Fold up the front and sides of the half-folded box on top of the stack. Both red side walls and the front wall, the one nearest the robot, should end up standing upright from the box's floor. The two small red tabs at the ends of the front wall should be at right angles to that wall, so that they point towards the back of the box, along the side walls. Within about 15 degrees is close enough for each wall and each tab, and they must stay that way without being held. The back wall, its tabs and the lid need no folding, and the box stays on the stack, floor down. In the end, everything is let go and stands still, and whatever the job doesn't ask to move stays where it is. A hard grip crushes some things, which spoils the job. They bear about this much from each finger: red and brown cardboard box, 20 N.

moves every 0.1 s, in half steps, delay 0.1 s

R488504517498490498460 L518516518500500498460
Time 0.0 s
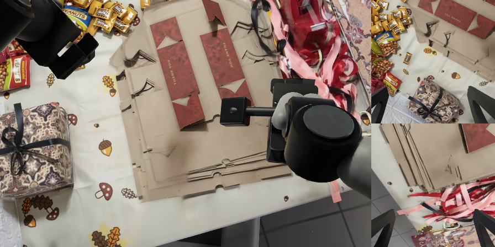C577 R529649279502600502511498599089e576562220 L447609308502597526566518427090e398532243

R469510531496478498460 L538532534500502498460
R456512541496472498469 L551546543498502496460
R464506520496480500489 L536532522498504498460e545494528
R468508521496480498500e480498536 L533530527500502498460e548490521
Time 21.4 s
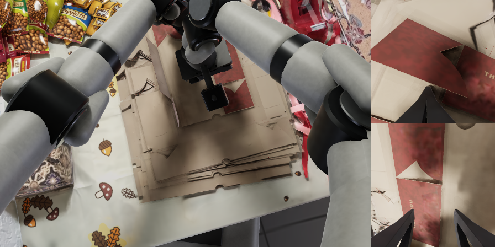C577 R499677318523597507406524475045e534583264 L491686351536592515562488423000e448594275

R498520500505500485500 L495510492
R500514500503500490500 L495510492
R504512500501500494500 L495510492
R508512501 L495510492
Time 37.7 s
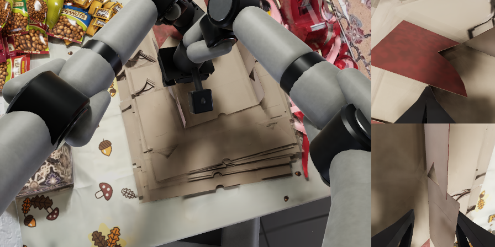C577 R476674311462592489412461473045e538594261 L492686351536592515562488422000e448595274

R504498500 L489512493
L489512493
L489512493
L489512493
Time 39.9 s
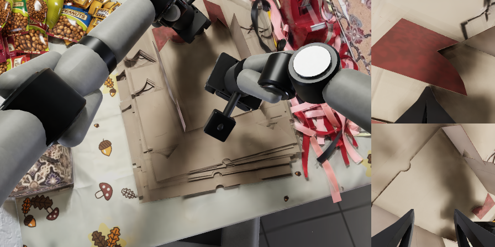C577 R502664302469594514417466544045e569574237 L491686348536592512562486423000e447592275

R524530479493542493500 L501478488
R520536478493540493500 L506484477
R516538480493540495500 L505488471
R512542481494542497500 L504500476
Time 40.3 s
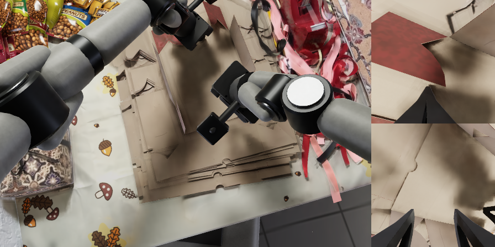C577 R506668300477595521432469566045e571575234 L493685342536593512562486423000e441593274

R508544481494542497500 L498510484
R504548481494540497500 L497514492
R494546484494538497500 L500508500
R489532487496524498500 L504502502
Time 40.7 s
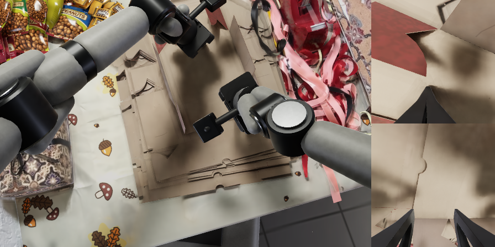C577 R511677298488596524453473584045e571580234 L493686339535593513563487423000e437595274

R487526489496518500500 L500504502
R493526495498518500500 L500506502
R493528493496518500500 L500506502
R495524494496516500500 L498506500
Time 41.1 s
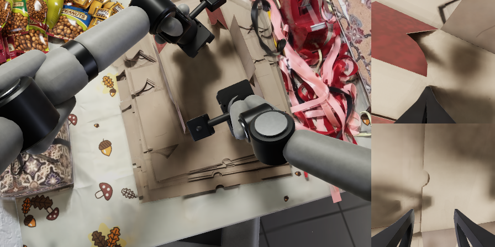C577 R509682296491597524464475590045e569585235 L493686340535593513563487423000e438594274

R498516500498514498500 L498506500
R498510500500508498500 L498506500
R494508501 L498506498
R496510504 L498506498
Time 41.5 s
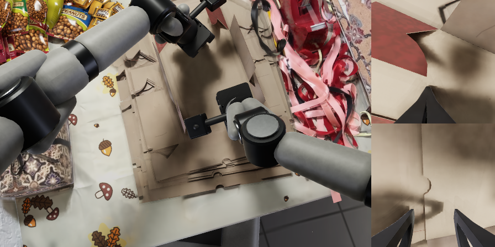C577 R509684296494597524470475592045e568589236 L493686340535593513563487423000e438594274

R497512506 L500506498
R495510509 L502506498
R492506505 L502506498
R494504501 L498506498
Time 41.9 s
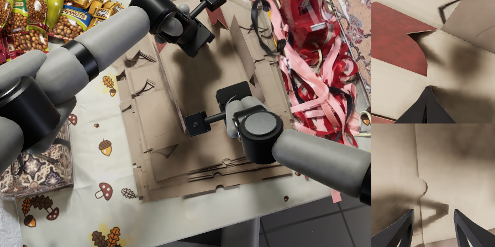C577 R509686297494597524471475592045e567590237 L493686340535593513563487423000e438594274

R496504496 L498506498
R496502498 L500506498
R498502498 L500506498
R496502498 L498506498
L498506498
L498506498
L500506498
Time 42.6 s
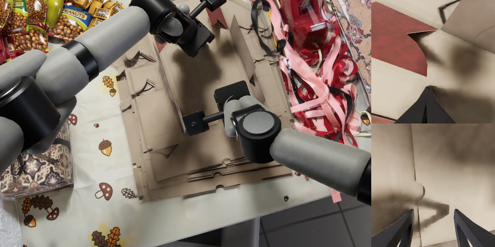C577 R508686298494597524471475592045e566590237 L493686340535593513563487423000e438594274

L500506498
L498506498
R500504502496500498500 L498504498
R500506504492500499500 L498504498
R499502508494500499500 L500504496
R497500512 L502504496
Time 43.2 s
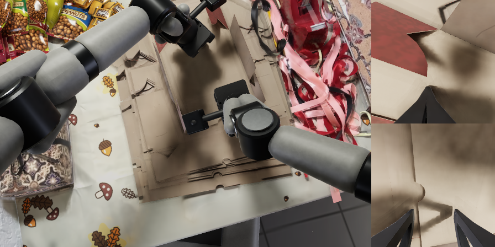C577 R508687298494598521471478593045e566591238 L493686340535593513563487423000e438594274

R495500515 L502504496
R496500517 L502504496
R496494517 L502504496
R496488517506500501500 L502504496
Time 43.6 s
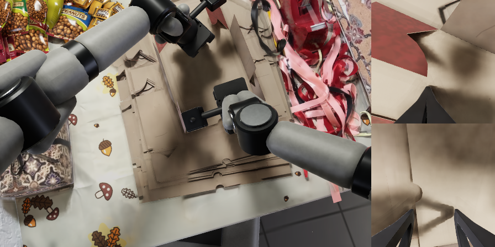C577 R508687299495598519471480594046e565591239 L493686340535593513563487423000e438594274

R497482512517500506500 L502504496
R497478510525500510500 L502504496
R499476510527498507500 L502504496
R505480508522500504500 L501504494
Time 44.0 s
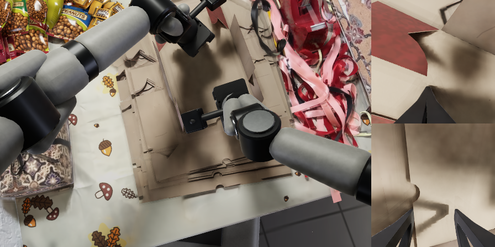C577 R507685299491596528472471591046e567591237 L493686340535593514563488423000e438594274

R503480510521500504500 L501504494
R501478510521500506500 L501504494
R501478510523500506500 L502504496
R501480510519500504500 L502504496
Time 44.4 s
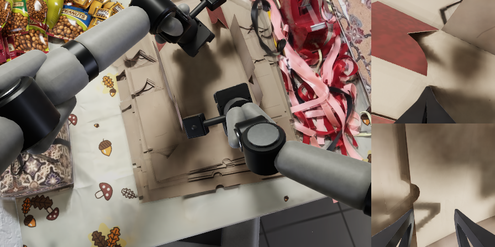C577 R507683299488591539473459587046e569591234 L493686340535593514563488423000e438594274

R503486510510500501500 L501504494
R503490510506500499500 L501504494
R501490510 L502504496
R501490510 L502504496
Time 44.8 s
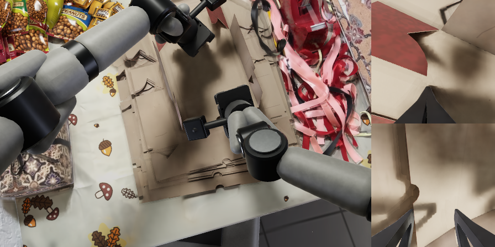C577 R507682299487590542474456586046e569591232 L493686340535593514563488423000e438594274

R501490510 L501504494
R501492508 L501504494
R501492508 L502504496
R500496504 L502504496
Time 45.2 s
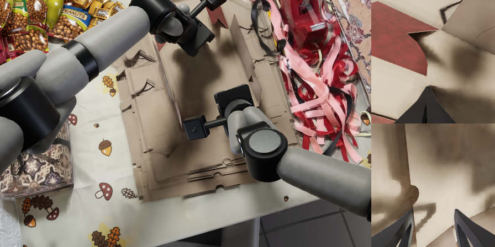C577 R507681300486589544474454585046e569591232 L493686340535593514563488423000e438594274

L501504494
L499504494
L501504494
L502504496
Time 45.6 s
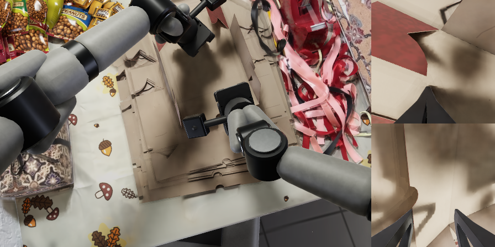C577 R507680301487588545474453584046e569590233 L493686340535593514563488423000e438594274

L502504496
L501504494
L499504494
L501504494
R497482508504502502500 L502504496
R494462519506502503500 L502504496
R490448535506500503500 L501504494
R491444549 L499504494
R487462552 L501504494
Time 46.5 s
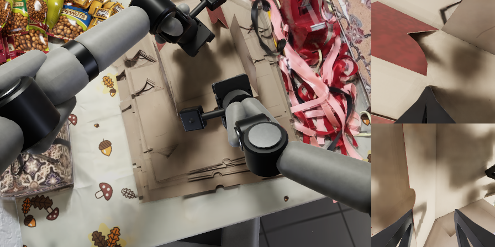C577 R506674305486586548475450583046e569589233 L493686340535593514563488423000e438594274

R478480544 L502504496
R483494526 L502504496
R485500514 L501504494
R489500515 L499504494
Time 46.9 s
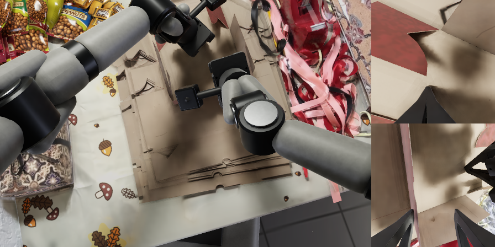C577 R504670313487586549475449582046e568588237 L493686340535593514563488423000e438594274

R491494511 L501502494
R492488501 L502498496
R497486490 L502494496
R499484488 L502492496
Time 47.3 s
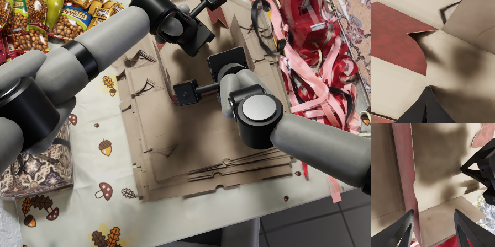C577 R503668315486586549475449582046e567588238 L493686340535593514563488423000e438594274

R505490489 L500494496
R507488485 L498488498
R506482479 L498480500
R505486487 L498482504
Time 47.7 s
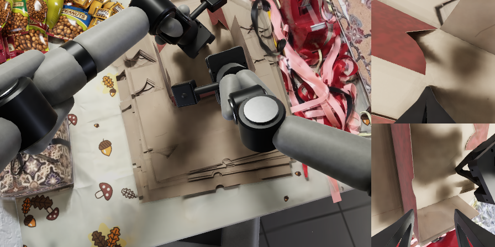C577 R503665313485586549475449582046e568586237 L493686339535593513563487423000e437594274

R506498495 L499486508
R504506496 L499488508
R503506494 L499488508
R503506494 L501488508
R503506494 L501488508
R504504496 L501490506
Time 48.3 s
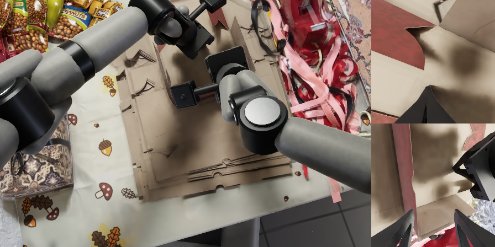C577 R503663313485586549475448582046e569584236 L493685338535593512563487423000e436594274

R504502498 L500494504
hold
hold
hold
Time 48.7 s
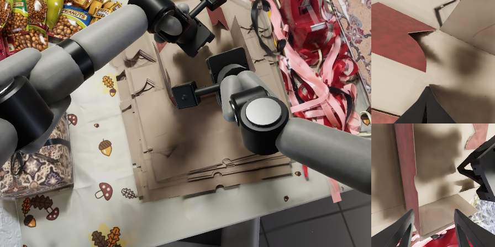C577 R503663312485586549475449582046e569584236 L493684339535593513563487423000e435593274

hold
R503490490 L498468500500500500540
R506478481 L498438498500500500540
R510470477 L494418505502500500540
R507478491 L493450509502500500540
R512482483 L484458502502498500528
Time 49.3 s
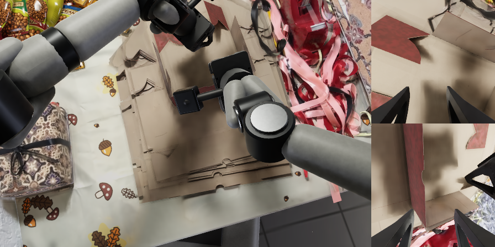C577 R505660309485586548475450583046e571581233 L493673339536593513562487423048e431589275

R511478473 L481448496500498500515
R515474468 L478442496
R513480487 L486454505
R511484491 L490464501
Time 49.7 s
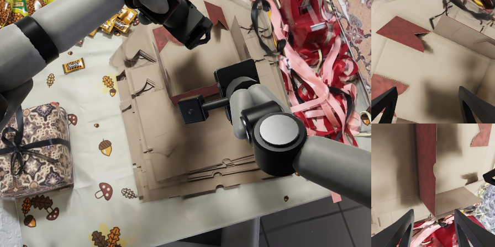C577 R507657303486587547475451583046e573577229 L490664338535593513563487423069e425585275

R507486487 L488468497
R505486487 L484470500
R505488491e500476496 L486474503
R503488494e498476500 L492478501
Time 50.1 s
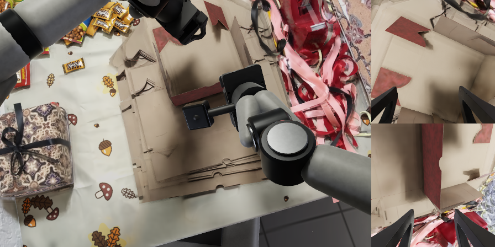C577 R509656300486587547475451584046e574574227 L488658337535593513563487423069e422582274

R502486500 L494482499
R501486506 L494484501
R498490500 L494486501
R496490498 L496486500
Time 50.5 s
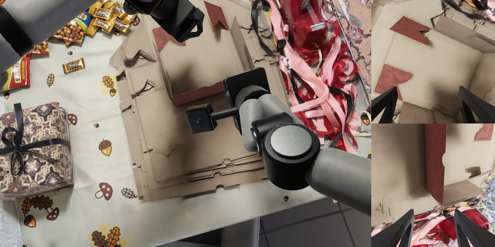C577 R511655299487587547475451584046e574570226 L486655337535593513563487423069e420580274

R496490496 L496486500
R496490498e496482502 L496488502
R494492501e494484505 L498492502
R495492509 L500494502
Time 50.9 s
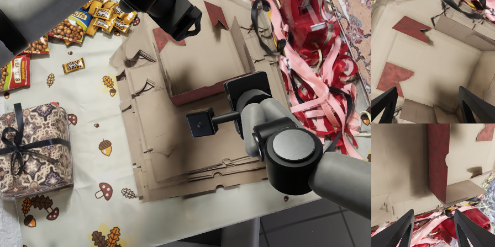C577 R512655296487588546476452584046e575569225 L486654337535593513563487423069e419579274

R491490511 L502496502
R489492507 L502496502
R489492507 L502496502
R493494507 L502496502
